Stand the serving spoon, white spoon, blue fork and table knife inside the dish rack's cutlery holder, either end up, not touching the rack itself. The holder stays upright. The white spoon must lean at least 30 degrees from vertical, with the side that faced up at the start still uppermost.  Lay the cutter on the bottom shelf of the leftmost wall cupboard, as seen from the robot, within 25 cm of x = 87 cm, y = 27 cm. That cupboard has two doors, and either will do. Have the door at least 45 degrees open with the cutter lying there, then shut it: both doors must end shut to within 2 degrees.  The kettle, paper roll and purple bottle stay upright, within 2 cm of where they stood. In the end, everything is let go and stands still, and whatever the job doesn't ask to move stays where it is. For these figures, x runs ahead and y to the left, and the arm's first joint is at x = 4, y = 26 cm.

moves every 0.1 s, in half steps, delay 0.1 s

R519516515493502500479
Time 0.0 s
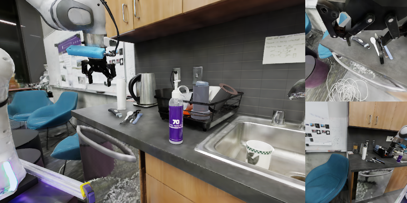C511 R439512418490596527403485520088e377417308

R540532529484504499479
R559546544477506499483
R558540543478506497493
R566546552475506498483
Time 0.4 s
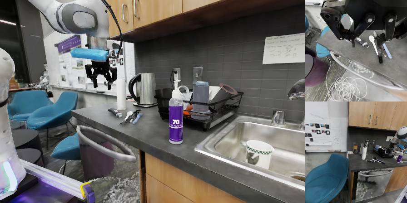C511 R442515420491597522404486522067e380414314

R571548555472506498483
R578550559471508497485
R566540552475508498495
R568542553473508497483
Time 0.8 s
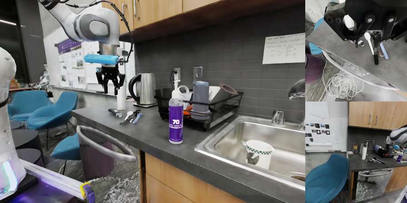C511 R450522426491599512404489526050e388409331

R570544554473508497483
R573544556471508497487
R560538547475506498500
R555534544475506498486
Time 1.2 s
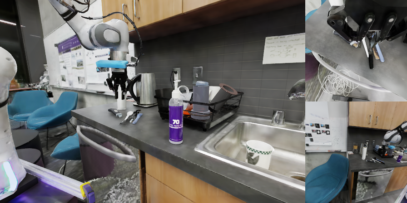C511 R459529432493600501405493529033e395409349

R548530539477506499486
R543522533479506498489
R539518531481504499500
R534514525484504499500
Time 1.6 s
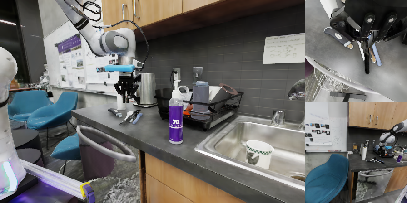C511 R465534437494600493405496531019e399411362

R529510522487504498500
R524506518488504499500
R519504518490504501500
R518502517490504501500
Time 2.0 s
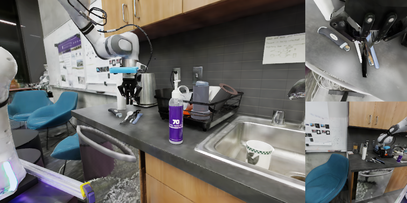C511 R468537439494599488405498532019e402414368

R518502517490504501500
R514502514491504499500
R509498511493504500500
R507496507496504499500
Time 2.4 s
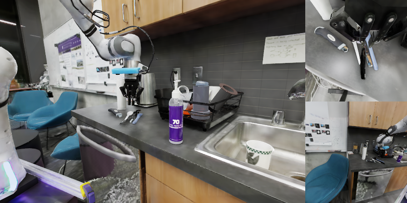C511 R470538441494599486405499533019e403415372

R504494505496504499500
R504492505
R504492505
R504494505
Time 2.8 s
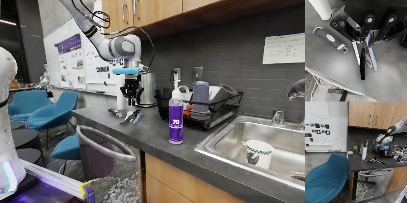C511 R470538441494599485406499533019e403416373

R503496502
hold
hold
hold
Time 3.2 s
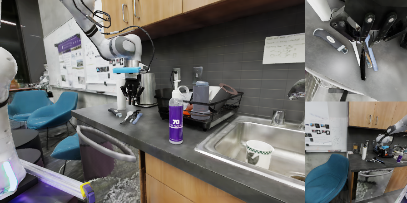C511 R471538442494599484406500534019e403416373

hold
hold
hold
R496528502499498487500
R494552506498496474500
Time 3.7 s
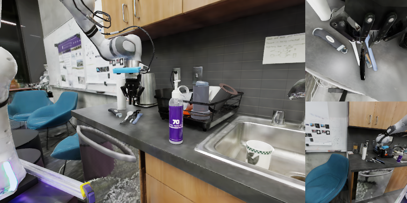C511 R471538441495598483406501534019e403416374

R490562508499496473500
R484568506501496477500
R487562501504498483500
R494552498505498489500
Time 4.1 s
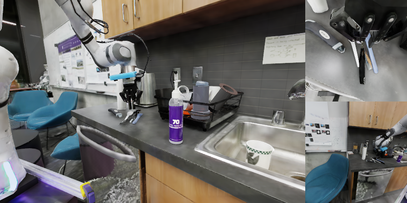C511 R471545443507598480406513532019e403417376

R498542496504498491500
R498528496504500493500
R498522496505500496500
R498520496
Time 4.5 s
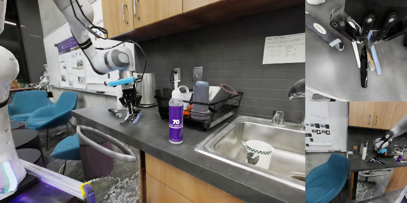C511 R471551442511597480407517532019e403418379

R498522496
R499524494
R500526493
R500524493
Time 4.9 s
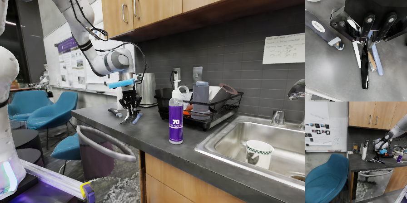C511 R471553442511597480407517532019e403419380

R500518493
R499512494
R499508494
R499506494
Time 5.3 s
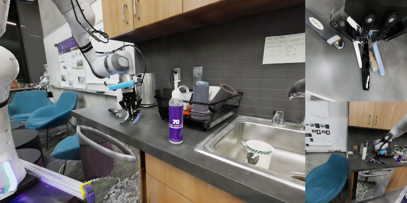C511 R471555442511597480407517532019e404419381

R499506494
R499506494
R497506493
R493504493
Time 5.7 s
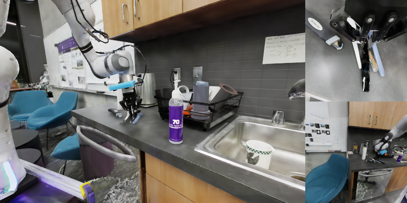C511 R472555442512598482407518532019e404419381

R491504492
R491504492
R493504493
R492504494
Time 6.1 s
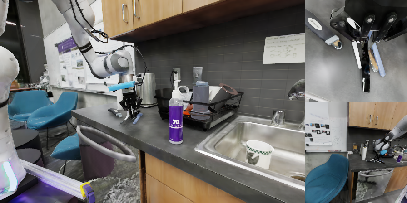C511 R472555442513598483407517532019e404419380

R492504494
R492504497
R492504497
R492504497
R492504497
R494502498503496502500
R496500499508494503500
R494496501513492502507
R496494502515492503507
R496494502511492502500
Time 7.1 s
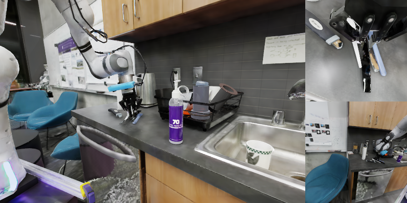C511 R471555442512598487407516533023e404418379

R498494503508494503500
R499500504503494502500
R499506504502494501500
R501506506502494501500
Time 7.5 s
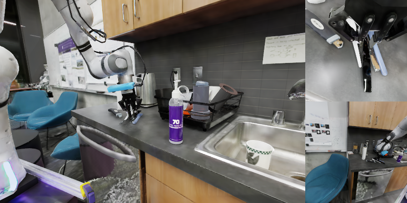C511 R471555441512599490407514533026e403418377

R501506506
R501506506
R501506506
R501506506
R501506506
R501506506
R501506506
R501506506
R501506506
R501506506
R501506506
R501506506
R501506506
R501506506502496501474
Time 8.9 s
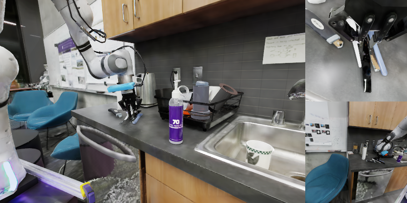C511 R471555441512599491406514532026e403418377

R501506506502496501474
R499508504500496500477
R497508505499496502486
R497508505499496502486
